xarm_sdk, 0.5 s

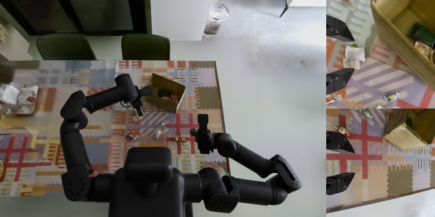R 288 -272 141, 42 -5 -90, -2 -100 5, 48. L 452 91 71, 0 0 -100, -93 -37 0, 67. Camera 30 -44 1237, 34 -2 -94, -2 -100 1
right.set_servo_cartesian([288.4, -272.5, 141.4, 176.7, -25.1, 0.4])
right.set_gripper_position(380)
left.set_servo_cartesian([451.7, 90.9, 70.8, 179.9, 0.1, -68.0])
left.set_gripper_position(526)

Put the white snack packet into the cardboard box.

right.set_servo_cartesian([288.6, -272.5, 141.6, 176.7, -25.2, 0.4])
right.set_gripper_position(387)
left.set_servo_cartesian([453.3, 90.3, 28.0, 180.1, 0.2, -67.6])
left.set_gripper_position(489)
